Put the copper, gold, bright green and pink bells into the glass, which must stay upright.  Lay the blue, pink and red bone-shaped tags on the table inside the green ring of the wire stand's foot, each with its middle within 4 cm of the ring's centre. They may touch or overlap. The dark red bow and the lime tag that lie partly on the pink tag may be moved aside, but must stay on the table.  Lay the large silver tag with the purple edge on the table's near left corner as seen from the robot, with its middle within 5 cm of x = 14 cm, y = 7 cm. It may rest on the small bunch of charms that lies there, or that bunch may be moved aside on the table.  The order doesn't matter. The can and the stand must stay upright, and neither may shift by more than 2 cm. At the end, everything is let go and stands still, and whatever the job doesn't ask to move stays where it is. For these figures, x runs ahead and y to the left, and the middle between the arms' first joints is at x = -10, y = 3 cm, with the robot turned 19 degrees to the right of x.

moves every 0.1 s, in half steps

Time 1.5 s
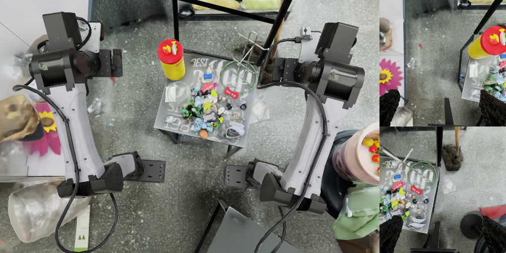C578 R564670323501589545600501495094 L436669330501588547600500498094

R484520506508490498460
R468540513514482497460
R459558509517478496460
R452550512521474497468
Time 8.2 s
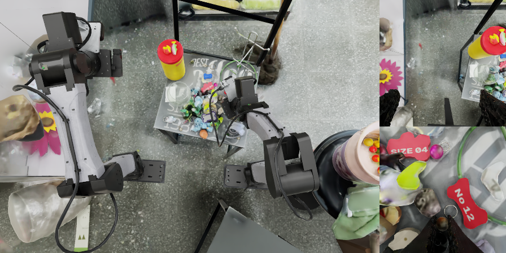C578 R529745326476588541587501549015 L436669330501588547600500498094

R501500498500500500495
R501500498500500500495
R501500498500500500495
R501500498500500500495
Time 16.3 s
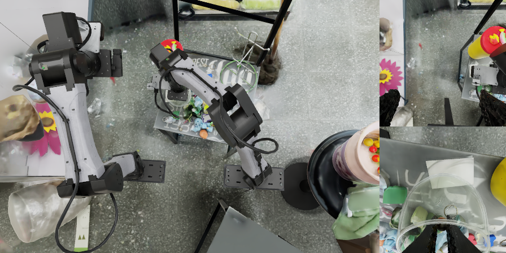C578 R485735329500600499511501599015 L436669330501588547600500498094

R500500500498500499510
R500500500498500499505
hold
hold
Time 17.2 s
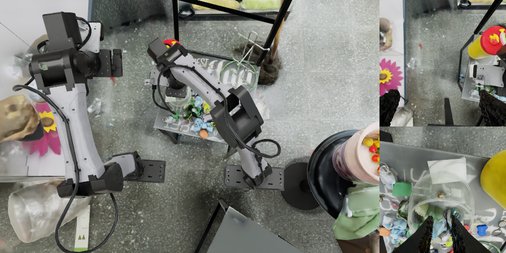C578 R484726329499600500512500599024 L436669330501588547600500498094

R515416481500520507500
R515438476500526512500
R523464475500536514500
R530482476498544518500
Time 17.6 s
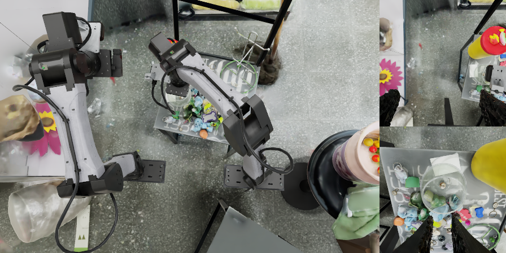C578 R487716327495600503523498597024 L436669330501588547600500498094

R538500486500550519500
R538508501503554521500
R537514517506554523500
R535516527509554523500
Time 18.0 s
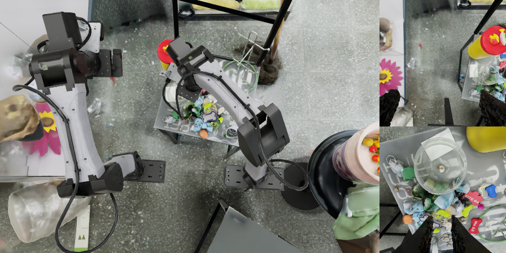C578 R497717325492600505548500588024 L436669330501588547600500498094

R535518537511554524500
R535520542512554522500
R536520547515554521500
R537522553516554520500
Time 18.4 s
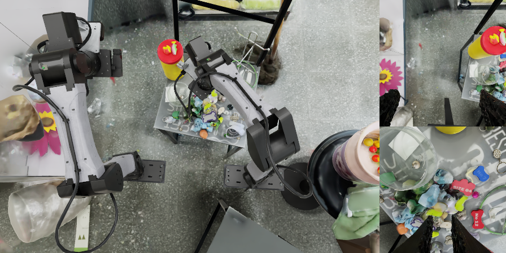C578 R506721329489599511570500571024 L436669330501588547600500498094

R539528558518554516500
R542532560520554513500
R526522548518540509500
R521522545516534508500
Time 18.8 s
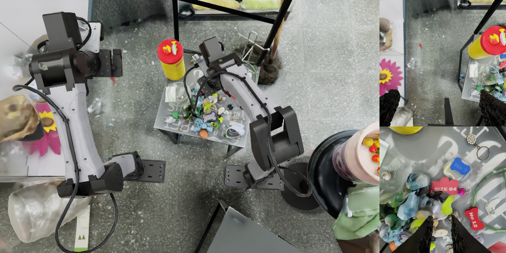C578 R512727334488598517585501553024 L436669330501588547600500498094

R519524544513530506500
R526532541509528504500
R526534533508524503500
R519538526506518499500
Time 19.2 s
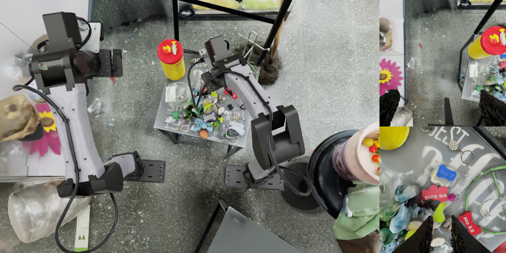C578 R515728338487597522590502543024 L436669330501588547600500498094

R516544520504512498500
R514544519502510497500
R517544518502508497500
R516542520502508497500
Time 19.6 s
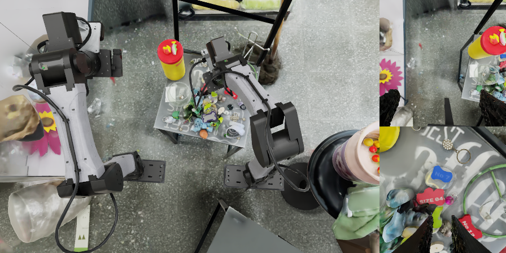C578 R516731339488597522592502540024 L436669330501588547600500498094

R515538517502508497500
R511536512502504497500
R510536507500502496500
R510534507
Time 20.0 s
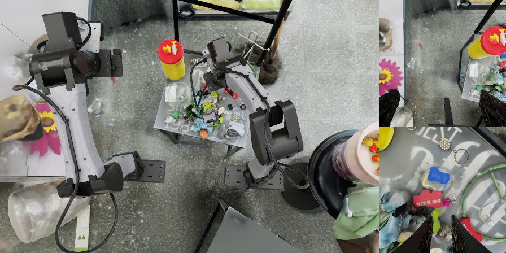C578 R517733340488597523592502539024 L436669330501588547600500498094

R509530508
R509528508
R509526508
R509526508
R509526508
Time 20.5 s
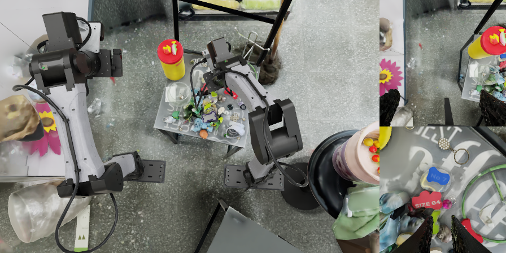C578 R517734340488597523592502538024 L436669330501588547600500498094

R508522505
R507514504
R502504504
hold
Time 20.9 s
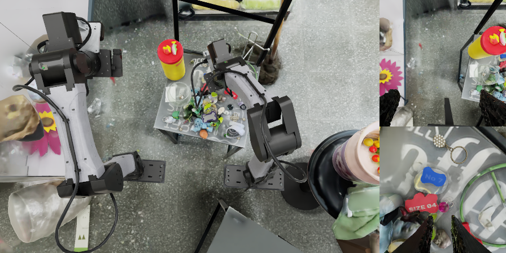C578 R518736341490597523593501538024 L436669330501588547600500498094

hold
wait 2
R495502497500504500500
R493504496500510500500
R491506496502516501500
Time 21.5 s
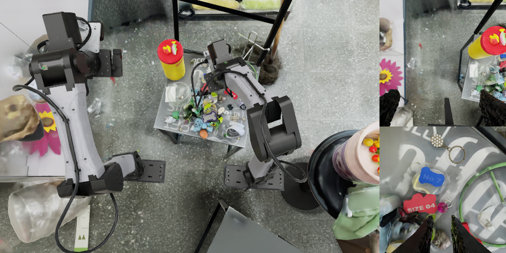C578 R518737341491597524593500536024 L436669330501588547600500498094

R489506498502522501500
R488504500502524501500
R487504501503524502500
R492504502503526502500
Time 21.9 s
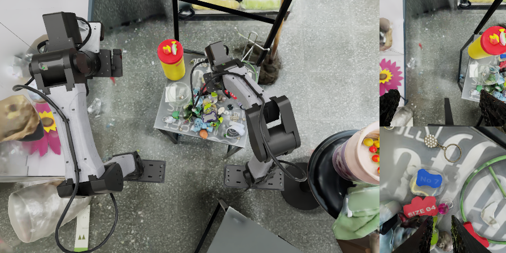C578 R518738341493597525597500526024 L436669330501588547600500498094

R493506503502528501500
R493506503503528499500
R493506503503528499500
R492504505504526500500
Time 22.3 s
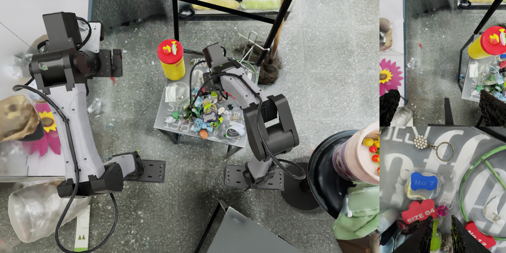C578 R518739341497596526599499513024 L436669330501588547600500498094

R495506504503526502500
R497514505502518501500
R497520505502512501500
R497522505502506501500
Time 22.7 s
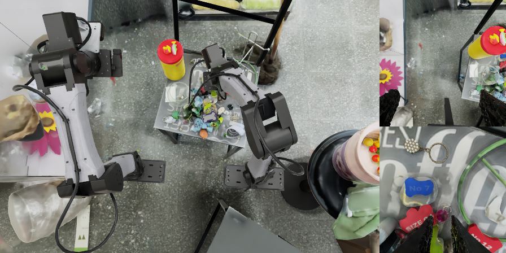C578 R518741342499596527600500506024 L436669330501588547600500498094

R495518504
R494516506
R494512506
R501508506503506499500
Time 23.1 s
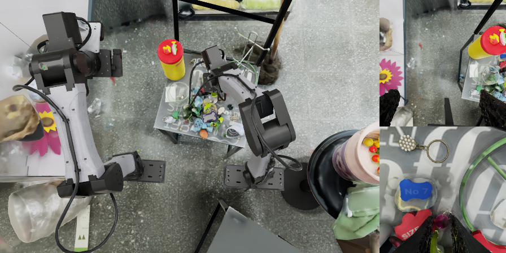C578 R518744342499596528600500505024 L436669330501588547600500498094

R506502506501508498500
R507502504500508500500
R503502502
hold
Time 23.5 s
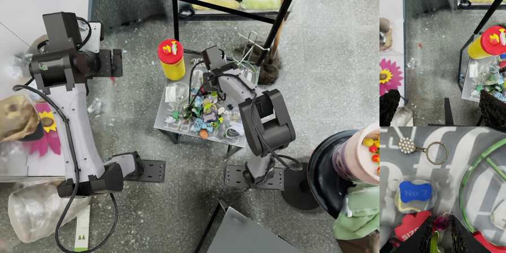C578 R518744342499596528600500504024 L436669330501588547600500498094

hold
hold
R502502501500502500495
R502502501501502498495
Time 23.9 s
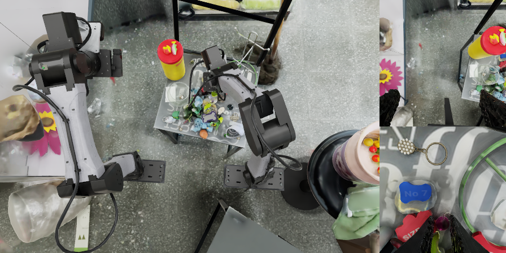C578 R518744343499596528600501503021 L436669330501588547600500498094

R503502499499500497495
R503502499499500497495
R501502498498500499495
R502502497498500499495
